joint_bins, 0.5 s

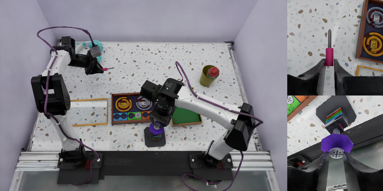R joints 58 92 84 -81 3 88, 126 -51 166, 5 -2 -100, -50 -87 -1, 29. L joints 7 114 93 -55 58 72, 429 227 145, 23 -83 -51, -96 -27 2, 14. Camera -170 24 964, 48 -1 -88, 0 -100 1

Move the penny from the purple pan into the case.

125 124 131 121 128 125 0 128 128 128 128 128 128 0
